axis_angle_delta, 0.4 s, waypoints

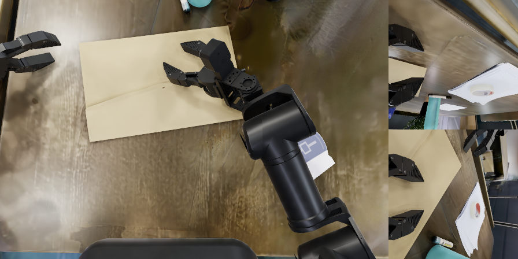R 528 -15 26, 55 64 -54, 76 -65 1, 61. L 537 279 42, 45 -68 -58, 32 -48 82, 56. Camera 152 -15 860, 22 -5 -97, -1 -100 5

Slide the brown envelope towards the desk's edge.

right position: 0.0 0.2 -0.2; rotation: 0.37 0.70 0.61 0.1; gripper: 6.0
left position: -0.2 -0.8 -0.2; rotation: 0.58 -0.40 -0.71 0.6; gripper: 5.6
